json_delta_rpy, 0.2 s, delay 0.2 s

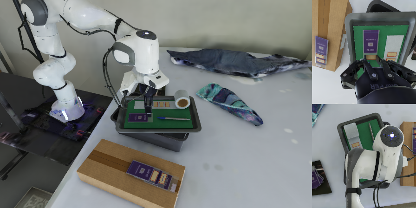R 580 -101 164, 1 -3 -100, -30 95 -3, 39. Camera 805 -671 714, -25 73 -64, 95 32 0

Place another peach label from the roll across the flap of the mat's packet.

{"arm": {"position": {"x": 0.0, "y": 0.0, "z": -2.7}, "rotation": {"roll": 0.1, "pitch": 0.0, "yaw": 0.0}, "grip": 0.23}}
